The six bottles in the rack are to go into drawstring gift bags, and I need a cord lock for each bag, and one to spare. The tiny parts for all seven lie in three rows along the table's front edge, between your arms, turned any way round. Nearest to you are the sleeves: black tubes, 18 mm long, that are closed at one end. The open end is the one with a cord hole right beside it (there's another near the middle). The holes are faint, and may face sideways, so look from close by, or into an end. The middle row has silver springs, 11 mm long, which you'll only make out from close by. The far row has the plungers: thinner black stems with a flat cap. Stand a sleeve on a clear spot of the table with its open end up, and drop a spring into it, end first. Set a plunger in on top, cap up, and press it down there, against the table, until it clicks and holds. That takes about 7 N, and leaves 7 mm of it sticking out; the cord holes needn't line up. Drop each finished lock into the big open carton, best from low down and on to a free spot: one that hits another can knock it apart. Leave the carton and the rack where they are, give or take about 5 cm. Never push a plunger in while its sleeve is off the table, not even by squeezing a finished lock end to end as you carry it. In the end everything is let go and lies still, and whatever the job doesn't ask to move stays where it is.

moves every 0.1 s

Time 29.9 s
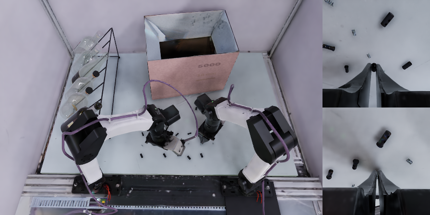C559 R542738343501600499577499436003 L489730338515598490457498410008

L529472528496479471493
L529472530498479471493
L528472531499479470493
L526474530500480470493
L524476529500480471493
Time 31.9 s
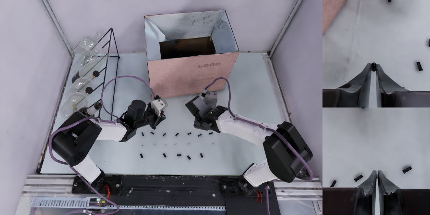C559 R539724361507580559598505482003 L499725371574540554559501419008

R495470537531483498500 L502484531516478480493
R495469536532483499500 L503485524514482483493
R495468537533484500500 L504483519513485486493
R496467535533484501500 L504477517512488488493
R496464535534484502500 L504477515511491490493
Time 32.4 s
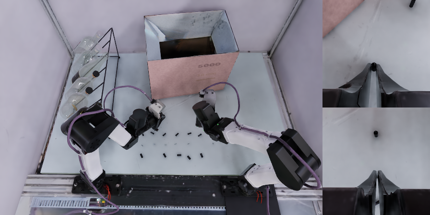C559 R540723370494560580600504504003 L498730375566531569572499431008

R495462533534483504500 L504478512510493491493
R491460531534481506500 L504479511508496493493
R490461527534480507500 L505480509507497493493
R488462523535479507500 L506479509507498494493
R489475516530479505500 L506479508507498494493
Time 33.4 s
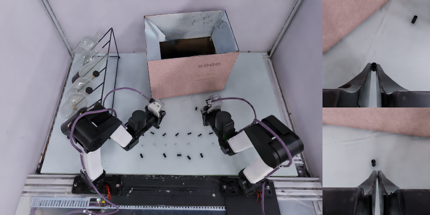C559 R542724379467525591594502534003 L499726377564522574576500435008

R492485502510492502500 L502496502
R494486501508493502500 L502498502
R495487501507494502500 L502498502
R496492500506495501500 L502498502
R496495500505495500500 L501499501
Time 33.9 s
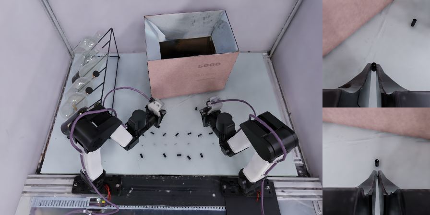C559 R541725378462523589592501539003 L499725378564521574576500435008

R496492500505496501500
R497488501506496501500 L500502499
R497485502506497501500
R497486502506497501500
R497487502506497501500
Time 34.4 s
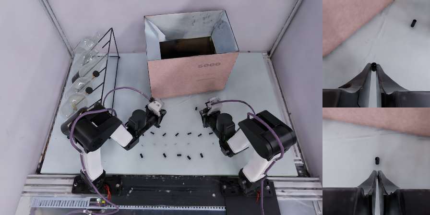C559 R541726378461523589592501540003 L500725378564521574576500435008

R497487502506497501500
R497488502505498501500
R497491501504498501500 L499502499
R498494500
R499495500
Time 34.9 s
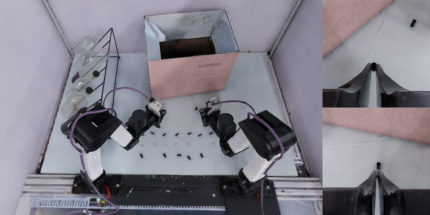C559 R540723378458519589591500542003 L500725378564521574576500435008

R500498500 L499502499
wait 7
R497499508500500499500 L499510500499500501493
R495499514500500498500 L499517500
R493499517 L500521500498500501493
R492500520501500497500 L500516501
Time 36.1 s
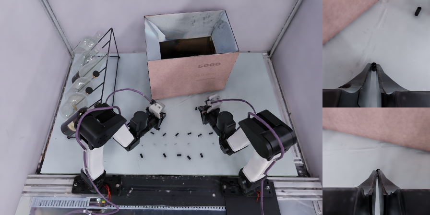C559 R539721381458516589590499543003 L499732377563526573576500435008

R493506517499500496500 L501505502
R494511515498500495500 L502499503504500497493
R495510513498500495500 L502500503503500497493
R496509512498500496500 L501501502502500498493
R497512509498500497500
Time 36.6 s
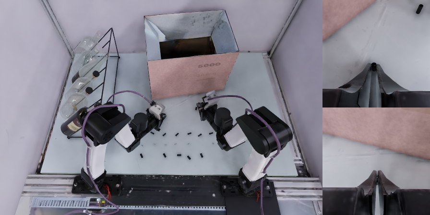C559 R537721385458516589590496543003 L499733378564524573576500435008

R497514508498500497500
R497515506498500498500
R497508507
R497501508
R497498508
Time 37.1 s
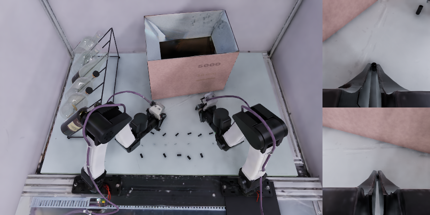C559 R537725385458520589590495543003 L499733378564523574576500435008

R497498508
R497499507
R497500507
R497500505
R499501503
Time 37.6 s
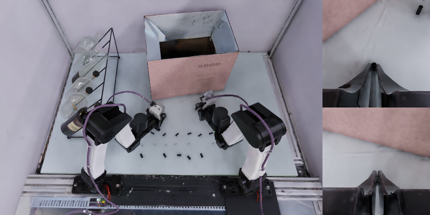C559 R537725387458518589590495543003 L499733378564523574576500435008

hold
hold
hold
R500502500499500499500 L500501499500500500514
R500505499 L500501500500500500513
R500509499 L500501500500500500512
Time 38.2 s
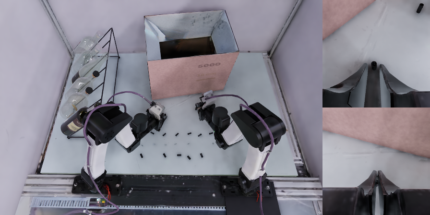C559 R537725387458519589590495543003 L499734378564524573576500435019

R501512499
R501511499498500499500 L501497500
R501507499 L501497500
R500504500 L500497501
R500503500 L500497501
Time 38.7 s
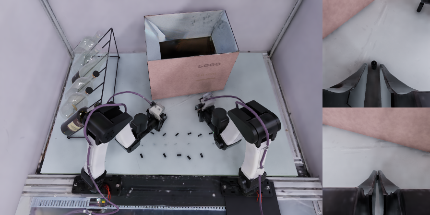C559 R537729387458521588590495544003 L499734378564524573576500435020

R500503500 L500497501
L501497500
L500497501
L500497501
L500497501
L501497500
L501497500
L501497500
L500498501
L500498501
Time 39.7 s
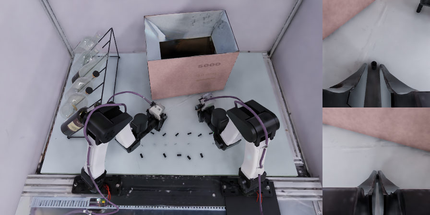C559 R537730387458521589590495543003 L499734378564523573576500435020

hold
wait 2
R500500499500500500506 L498490498
R500500499500500500506 L496480496
R500500499500500500505 L494473493497503502500
L493473489494507505500
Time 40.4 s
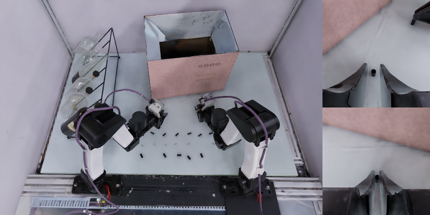C559 R537729387458521589590495543007 L500727378565519574575499434020

R500492500498499499500 L493489483488512511500
R500483501497497499500 L492507480484515517500
R500480498492492496500 L493519477481517521500
R499478496489486494500 L496521475481519523500
R499489490483482490500 L495519473482520523500
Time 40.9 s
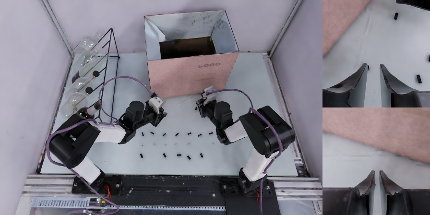C559 R538720389454522586588494548007 L500718372574534558562501422020

R498505482478478487500 L493517472483520522500
R498518473474477485500 L489517471484521522500
R499522468474476484500 L486516471485521522500
R500520464475476483500 L483514471486522522500
R501514463477476483500 L482512471487522521500
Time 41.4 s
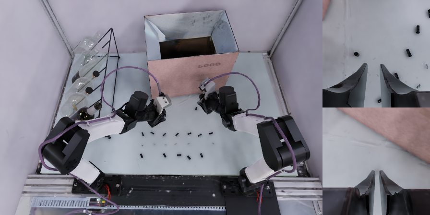C559 R538720386442547567573493568007 L499719366574557536542502409020

R502510462479476483512 L480510470489523521500
R504509461480476483512 L479510470490523520500
R506509459480477483509 L478511469490523520500
R507509458481477483500 L477512470491523520500
R508511457482477482500 L477514470491523521500
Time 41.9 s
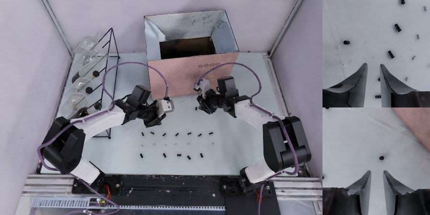C559 R539719380441567544553492584020 L494718360567572516518505402020

R508513456482477481500 L477516469491523522500
R509516455482477480500 L477517468491523522500
R510516454482478479500 L477517467492523522500
R510515455484478478500 L476516468494523522500
R512514456486478477500 L476516469496523523500
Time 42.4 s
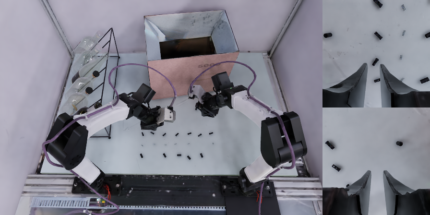C559 R541721371449584521530494595020 L489721353554584500493505400020

R513513458488479477500 L475515471497523523500
R514512460489479476500 L475515472498523523500
R515512462490479476500 L474515474499522523500
R516512465491480475500 L473515474500522523500
R517512467493480475500 L473514475502522523500
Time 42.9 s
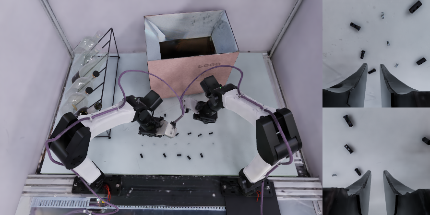C559 R543725362469595506504495600020 L485724346535593494466506406020

R517512468494480475500 L473515476502522523500
R516511472496480475500 L471518476503521523500
R516512475497482476500 L469520476503520523500
R516510478497486480500 L470518478501515520500
R517511479497489482500 L472515482501513518500
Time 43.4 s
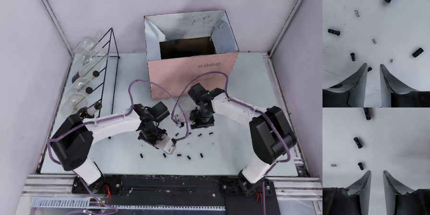C559 R543728358487599505482493598020 L483728342520598497446508416020

R519512478496490483500 L474513485501511516500
R518514477495490483500 L474513484501511516500
R516513479495492485500 L477511485500509514500
R515513480495493486500 L478510487500508513500
R515512480496493486500 L479510489500507513500
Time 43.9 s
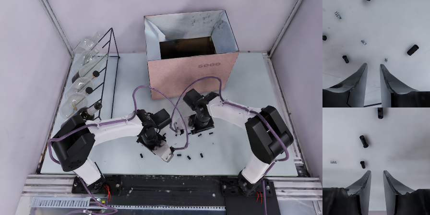C559 R545730357499600507472493596020 L481730340511599500437507423020

R514511481496494488500 L480509490499506511500
R514510482495495489500 L481509490499505511500
R515509483495496490500 L481509490499504510500
R515507483495497491500 L481508490498504510500
R514507482494498492500 L482507490497503509500
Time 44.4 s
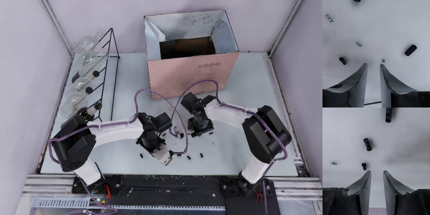C559 R546732356504600508467493594020 L479732339507600503433507426020

R513505483494498492500 L483505492497502509500
R512505483494499493500 L483505491497502509500
R512505483494499493500 L483506491497502509500
R512505483494499493500 L485505491497502508500
R511504484494499494500 L486505492496501507500
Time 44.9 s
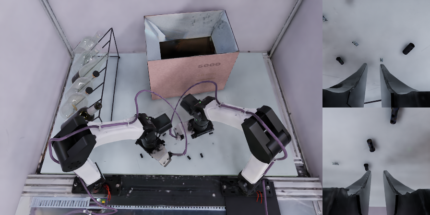C559 R546733354506600508465495594020 L478732338504600503432505427020

R510503487495500495500 L489504494497501505500
R507501491496500496500 L493503496498500503500
R504500495498500498500 L496502498
R502500498
hold
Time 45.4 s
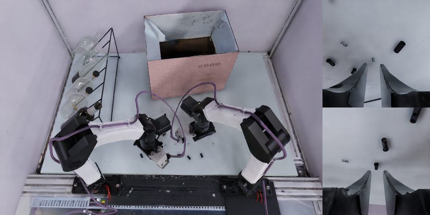C559 R549734352510599503465501594020 L475733337500600501431501428020

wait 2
R500503501 L502503500500498500500
R500506500 L502506500500497500500
R500508500 L502509501500496500500
R498508502 L503509502500495499500
R497509504 L504509503501495498500
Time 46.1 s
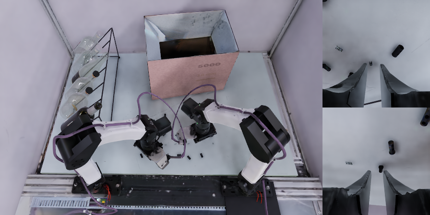C559 R550736350511599502465502594020 L475736336497600499432497427020

R496510505 L505509503502496497500
R496509505 L505507502502497497500
R496506505 L505504502502497497500
R496503505 L506502503502497497500
R496501505 L506501504502497497500
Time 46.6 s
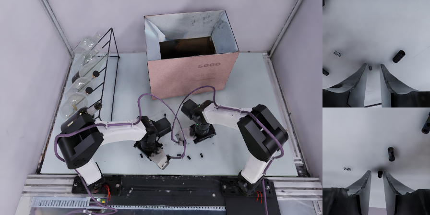C559 R550738350511599502465502594020 L475738336498600500432498426020

R496501504 L505501503501497497500
R497501504 L504501503501497498500
R498501503 L504500502
L503500501
L502500501
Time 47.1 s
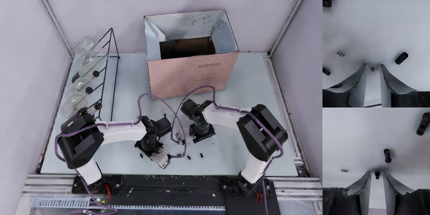C559 R549738351510599503465500594020 L475738337499600500434499425020

hold
hold
R500500500500500500486 L502500500500501499486
R500500500500500500486 L501500500500501499486
R500500500500500500491 L501500500500501499490
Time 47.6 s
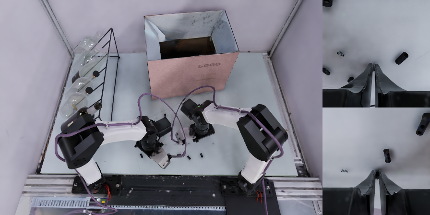C559 R549738351510599503465500594006 L475738337499600501434500424004

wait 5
R500492500499501502500 L501492500498498498500
R500484500498502503500 L502483501497495496500
R498479502497505509500 L506478504494489491500
R495473505496507515500 L510472508492483487500
R493471508496510520500 L514470513491479484500
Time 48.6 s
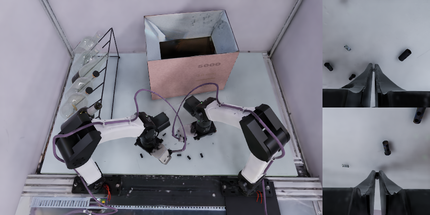C559 R550736352505600500470502596006 L477735338506600496441501419004

R490471508496509522500 L516471514491477483500
R486474508496508524500 L517474513491477482500
R484477508496507524500 L518475512492477481500
R483477510497508525500 L520474514493476479500
R482476513498508526500 L523473517495476477500
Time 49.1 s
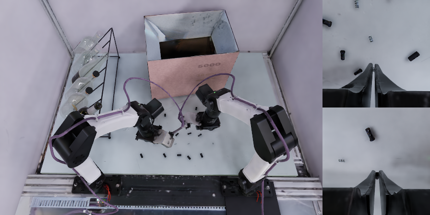C559 R549731355485599496484502599007 L480731342523597490462500408004

R481475516500508527500 L527471521498476476500
R479474518502508528500 L528471523499476475500
R478474520503507528500 L527472523500476475500
R477473523505507529500 L525474523500476475500
R477473526506508529500 L522477521500476475500
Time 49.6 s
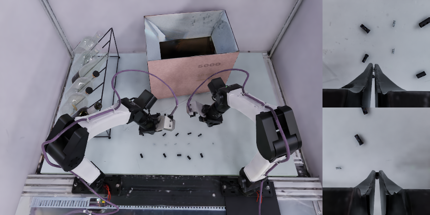C559 R547728360458591496498503600007 L487725350550586500491505400004

R477473528508509529500 L522478520501477475500
R477473528509509529500 L522477521502477474500
R477474527509509529500 L522475523504477474500
R479476525509508529500 L522473525505477473500
R480476525510508529500 L521472527506477473500
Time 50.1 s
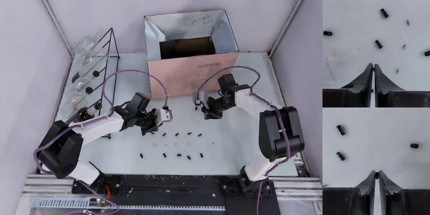C559 R544725368437577509511498599007 L492723353567573516518505402004

R480474525512508529500 L519471529508477472500
R481472526513508530500 L517469531510477472500
R481468527516507530500 L514468534512477472500
R482466529518506530500 L511465538514476472500
R484463527520506529500 L508464540516476472500
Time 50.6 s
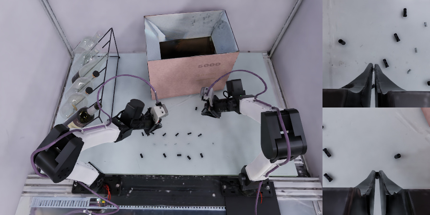C559 R541725374421556525526494596007 L496722358577553536541503409004

R485461526521505529500 L505463540517476472500
R487464518518505528500 L503465540518476472500
R488467512515505527500 L501470540517476473500
R490475506511504523500 L498480534514477477500
R492481504507503519500 L498484529512480481500
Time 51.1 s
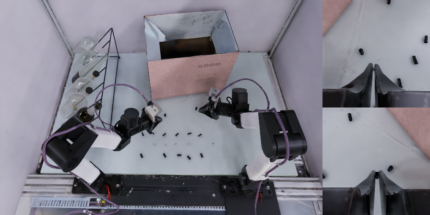C559 R538723377414532539539494592007 L495723366575532559561502421004

R494485503505502515500 L498484523511483484500
R495483504506500511500 L500479519510487487500
R496485502506499509500 L501481515508489489500
R497487501505499508500 L501483512507490491500
R498492499503499507500 L501490510505491492500
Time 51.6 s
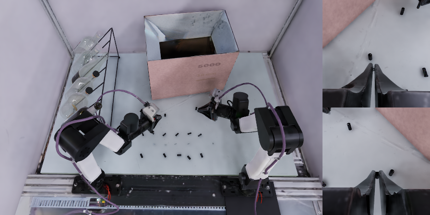C559 R538723377413523543543498590007 L495723370570523568570501428004

R498493499503499506500 L500493508504492494500
R498494499502499505500 L499493508503493494500
R498494498502499504500 L499492508503493495500
R498496498501499504500 L499494507503493495500
R499495498502499503500 L500493506503494495500
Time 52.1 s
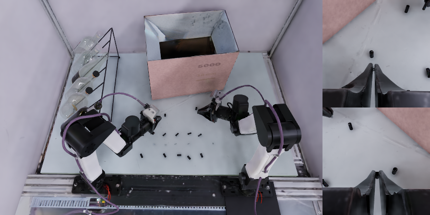C559 R537725376413521543545502589007 L494726370567522571573501431004

R499494499503498503500 L500492506503495495500
R499492500503498503500 L500488507503496495500
R499491501504498502500 L501487507503496495500
R499491500504498502500 L501488507503496495500
R498491500504498502500 L501488507503496495500
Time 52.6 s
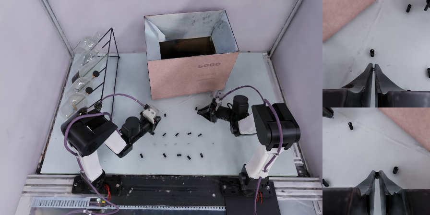C559 R537725376412521543545503589007 L494726370566522572574501433004

R499492500503498502500 L501489506502497496500
R499494500502499501500 L502492504502498497500
R500496500 L502495503
R499498500 L502495503
R500498500 L502497502
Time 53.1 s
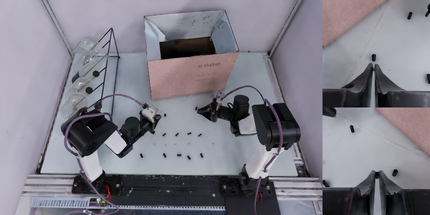C559 R537723376411519543544501590007 L494724371564518574576499435004

L502499502
L501499502
L502499502
L501499501
L501499501
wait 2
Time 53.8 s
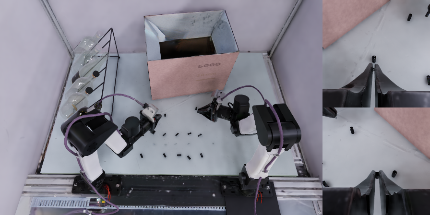C559 R537723376411518543544501590007 L494723371564517575576499435004

hold
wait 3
R500501509500500500494 L506500507
R500500516500501500494 L510500512
R499499518500501500494 L511501512
R499500521 L508506509498501502500
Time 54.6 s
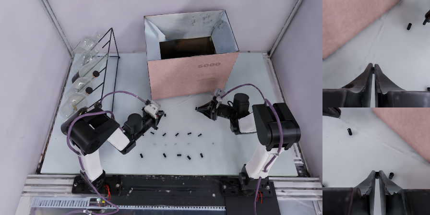C559 R537722379411518543544500590006 L498721375565514575576499435004

R500503520 L505509506497500503500
R500504519 L505509506497500503500
R500504518 L505509505498501503500
R500504516 L503509504498500503500
R500506514 L501512502498500503500
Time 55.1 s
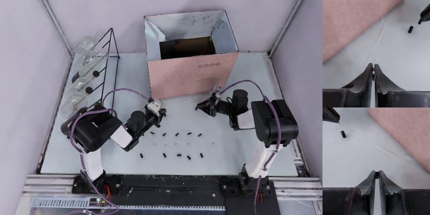C559 R537722383411518543544500590006 L500722378564515575576499435004

R500510512 L501513500498501503500
R501510510500502499494 L500513500498500503500
R501507510 L500509500
R501502510 L501503500
R501500510
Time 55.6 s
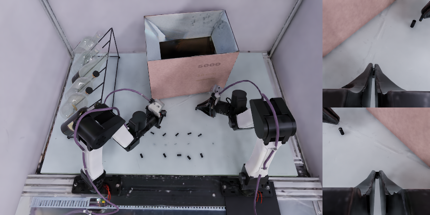C559 R537725383412520543544503590006 L500726378564518574576499435004

R501500510
R501500510
R500500510
R500500509
R500499507
R501498504
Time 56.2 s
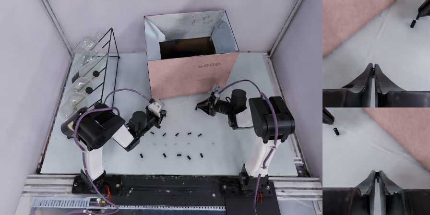C559 R537725385412519544545501589006 L500726378564518574576500435004

R500498502
hold
hold
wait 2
R500503499499499501494 L500503500
R500506498 L499506500500501501500
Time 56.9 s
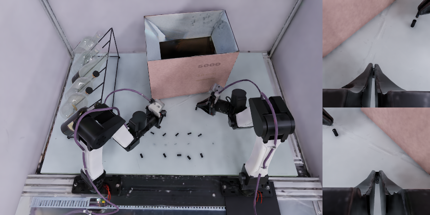C559 R537725386413519545546500589006 L500726378564518574576500435004

R499509498 L499508500
R498510497 L500507500
R498508497 L501503500
R499507497 L501502500
R499506497 L501501501
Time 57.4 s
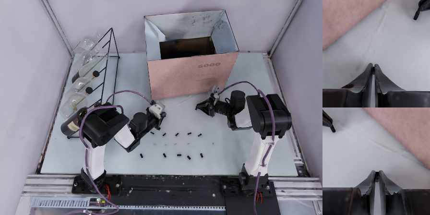C559 R537728386413519545546500589006 L500730378564520574576501435004

R499504497
R499503496
R499503496
R499503495
R499503495
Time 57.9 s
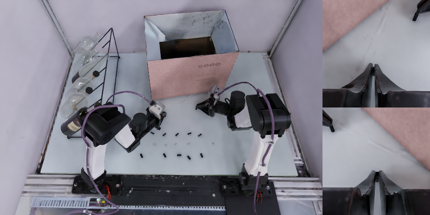C559 R537729387413518545546499589006 L500730378564519574575501434004

R498503495 L500501498
R498503495
R499503495
R499502496
R500503496
